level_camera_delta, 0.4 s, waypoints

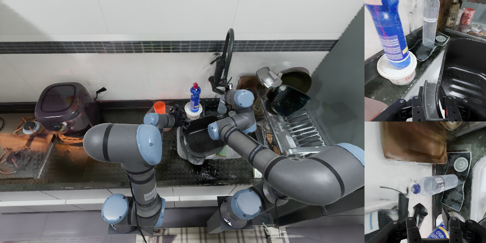R 262 821 744, -3 72 69, 2 70 -72, 47. L 50 960 656, 64 64 42, 58 -5 -81, 33. Camera 1083, 1 83 56, 100 -1 0

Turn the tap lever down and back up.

R499488528500500500499 L500500500500500500467
